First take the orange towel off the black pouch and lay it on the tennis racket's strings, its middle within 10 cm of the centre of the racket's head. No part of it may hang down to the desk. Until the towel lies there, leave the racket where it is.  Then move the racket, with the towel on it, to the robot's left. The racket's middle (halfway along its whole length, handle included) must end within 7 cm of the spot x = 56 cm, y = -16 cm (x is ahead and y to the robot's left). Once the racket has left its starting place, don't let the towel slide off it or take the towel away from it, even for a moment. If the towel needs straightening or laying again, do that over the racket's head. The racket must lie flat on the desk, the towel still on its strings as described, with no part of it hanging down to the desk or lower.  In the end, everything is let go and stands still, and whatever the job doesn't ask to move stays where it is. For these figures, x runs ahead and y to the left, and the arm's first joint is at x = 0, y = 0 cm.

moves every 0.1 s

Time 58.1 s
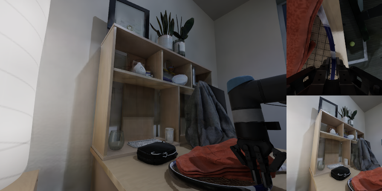C491 R590543337504599490541489410011

R496506496502499502490
R496505496502499501490
R497503497
R498504497502499501490
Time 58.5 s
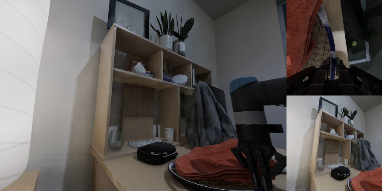C491 R589544336503600492542492410011

R499505498
R499506498502499501490
R499504498
R500504498502500501490
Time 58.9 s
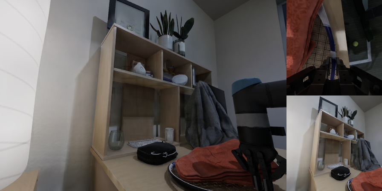C491 R589546336502600494543494410011

R500504498
R499504498
R499503499501499500490
R499503499502499501490
